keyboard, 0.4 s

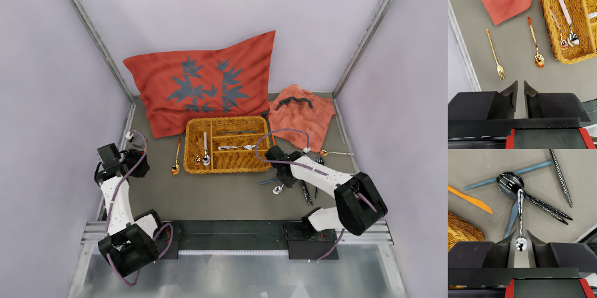R 241 918 368, 40 87 29, 61 -1 -79, 22. L -355 825 402, 19 71 68, 96 -1 -26, 15. Camera 963, -3 86 50, 100 4 0

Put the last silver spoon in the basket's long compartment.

R> f10 s1 x1
